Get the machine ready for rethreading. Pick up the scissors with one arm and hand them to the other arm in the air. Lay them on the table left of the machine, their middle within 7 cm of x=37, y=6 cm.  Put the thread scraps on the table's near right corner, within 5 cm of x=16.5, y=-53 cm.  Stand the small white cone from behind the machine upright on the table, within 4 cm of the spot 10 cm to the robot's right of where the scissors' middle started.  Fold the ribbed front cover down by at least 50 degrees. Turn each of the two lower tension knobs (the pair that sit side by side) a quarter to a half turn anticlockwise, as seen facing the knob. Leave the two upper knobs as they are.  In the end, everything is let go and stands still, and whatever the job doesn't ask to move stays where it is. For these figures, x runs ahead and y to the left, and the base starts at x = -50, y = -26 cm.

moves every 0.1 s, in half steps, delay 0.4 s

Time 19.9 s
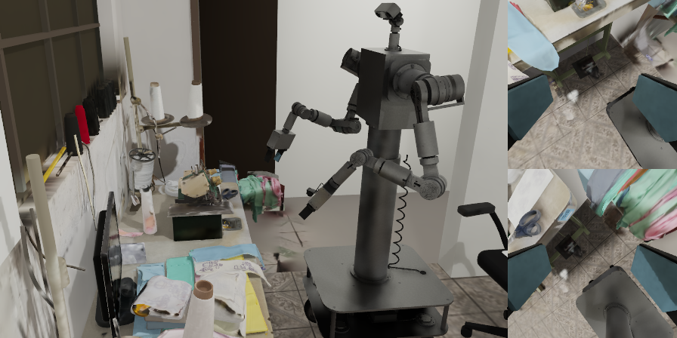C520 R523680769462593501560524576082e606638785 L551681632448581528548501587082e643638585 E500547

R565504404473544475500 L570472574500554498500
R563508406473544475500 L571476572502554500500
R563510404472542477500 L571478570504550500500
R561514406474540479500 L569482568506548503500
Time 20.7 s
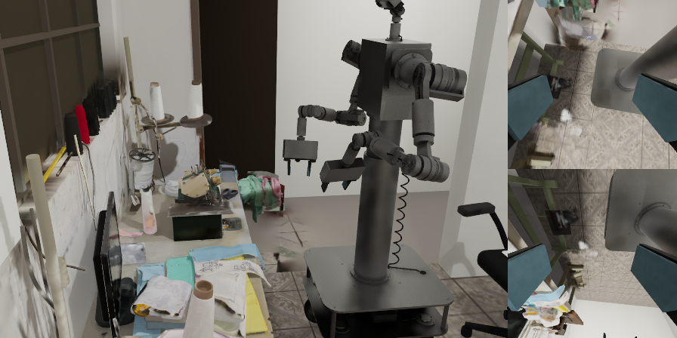C520 R555683721496594467600504502082e609627779 L583671666490583555598500518082e622615570 E500547

R492498503e493502509 L498498496
R492500503e491506509 L496498496
R491500505 L499498494
R496500502 L498500496
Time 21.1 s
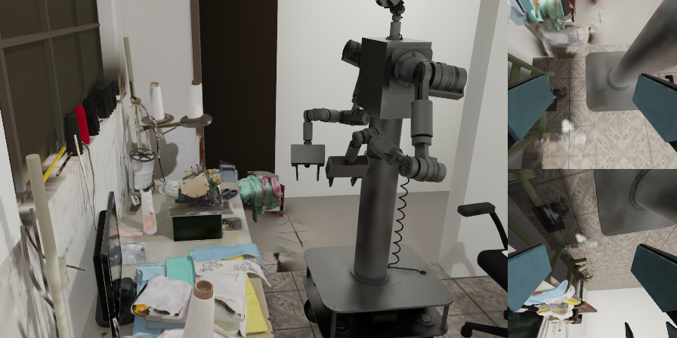C520 R560684715499593462600498493082e611627779 L589670671496582558600500507082e622617574 E500547

hold
hold
hold
hold
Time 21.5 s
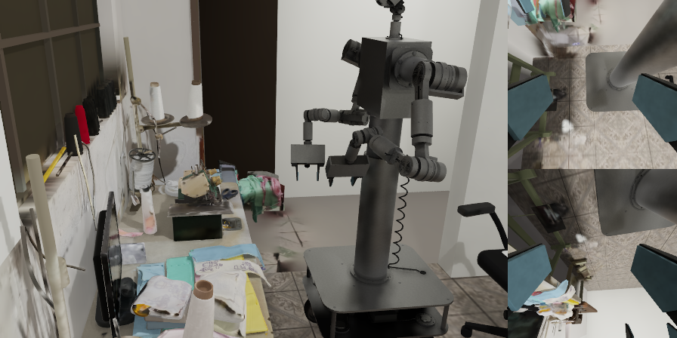C520 R560684715499593462600499493082e611626780 L588669671496582558600500507082e622617574 E500547

hold
B505499499
B509498498
B514497498
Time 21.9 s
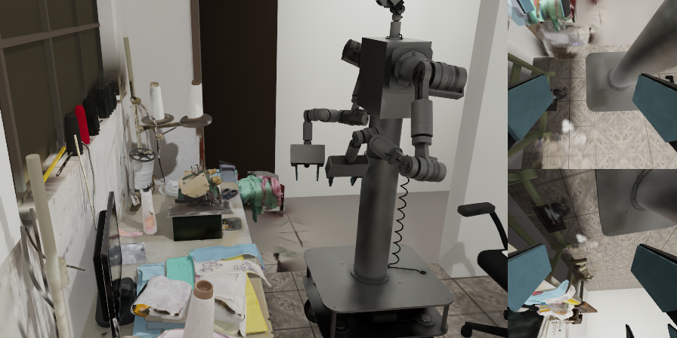C520 R560684715498593463600499493082e610626780 L588669671496582558600500507082e622617574 E500547

B518496498
B519495497
B519495497
B519495497
B519495497
B519495497
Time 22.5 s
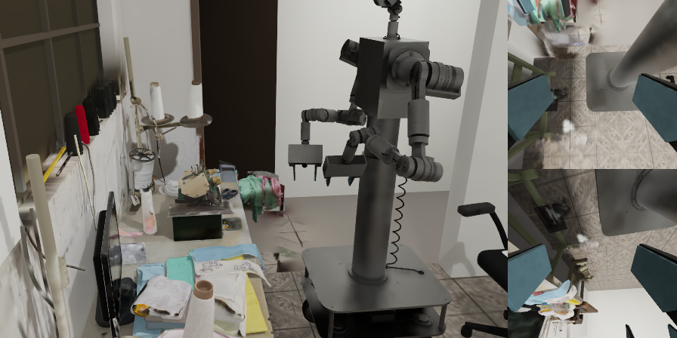C520 R557684715498593463600499493082e608626780 L585669671496582558600500507082e619617575 E500547

B519495497
B519495497
B519495497
B519495498
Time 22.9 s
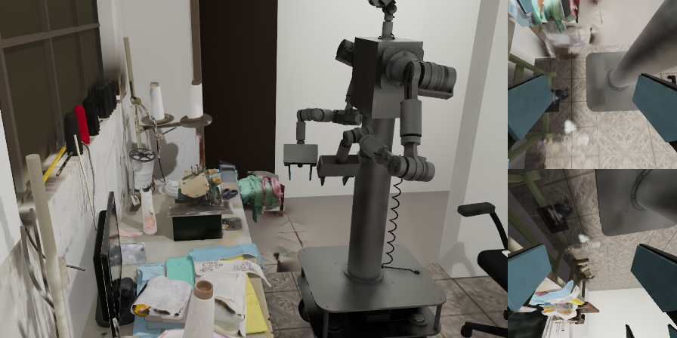C520 R551684716498593463600499492082e602626781 L579669672496582558600500507082e612617575 E500547

B519495498
B519495497
B519495497
B519495497
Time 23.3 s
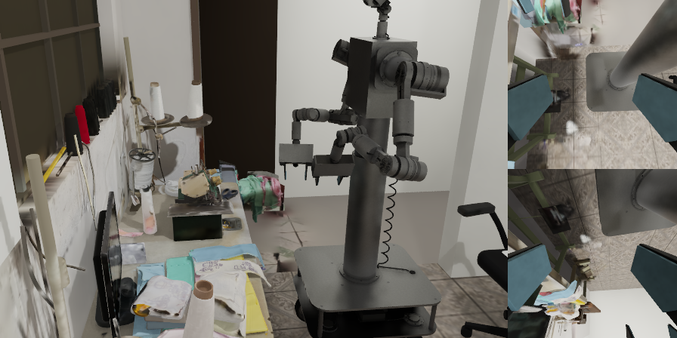C520 R546684718498593463600499492082e597626782 L574669673496582558600500506082e606617576 E500547

B519495497
B519494497
B519494497
B519495497
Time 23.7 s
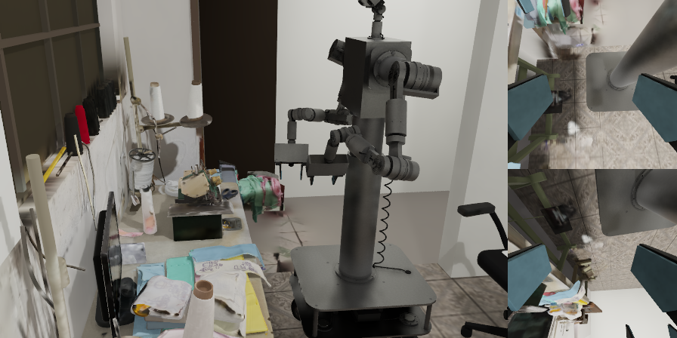C520 R541684719498593463600499491082e593626783 L568669674497582558600500505082e600617577 E500547

B519495497
B519495498
B519495498
B519495497
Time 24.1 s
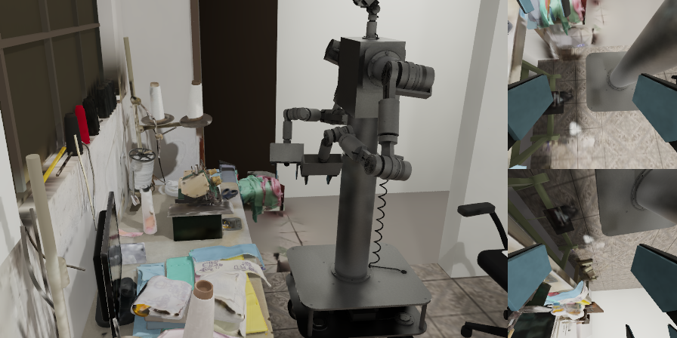C520 R536684720497593463600499491082e588626784 L563669676497582558600500505082e595617578 E500547

B519495497
B519495497
B519495497
B519495497
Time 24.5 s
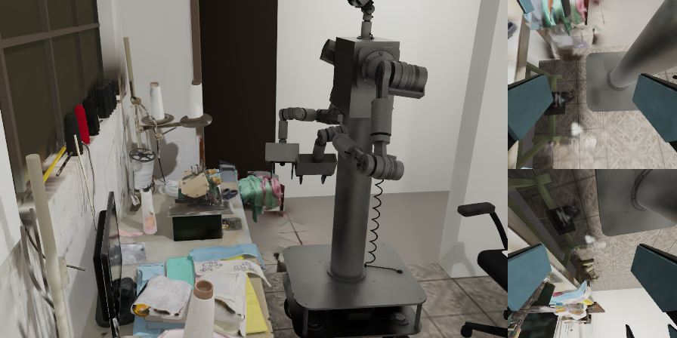C520 R530684721497593463600499490082e583626785 L558669676497582558600500504082e589617579 E500547

B519495497
B519495497
B519495497
B519495497
